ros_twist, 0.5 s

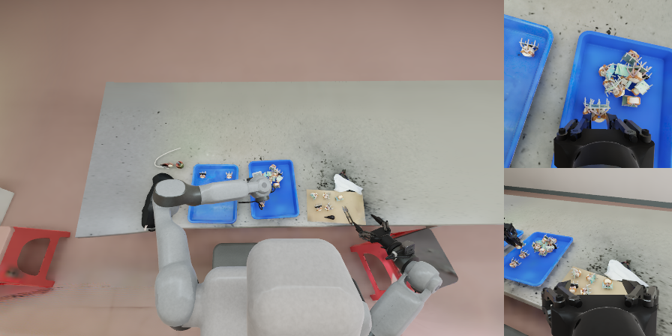R 294 -455 236, 76 30 -57, 36 -93 -1, 89. L 477 -35 82, 30 -7 -95, 22 -97 14, 27. Camera 58 30 1336, 40 -1 -92, -1 -100 0

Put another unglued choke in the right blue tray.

right_twist: {linear: {x: 0.000, y: 0.000, z: 0.000}, angular: {x: 0.00, y: 0.00, z: 0.00}}
right_gripper: {position: 0.089}
left_twist: {linear: {x: -0.034, y: -0.071, z: -0.094}, angular: {x: -0.04, y: 0.00, z: 0.02}}
left_gripper: {position: 0.000}
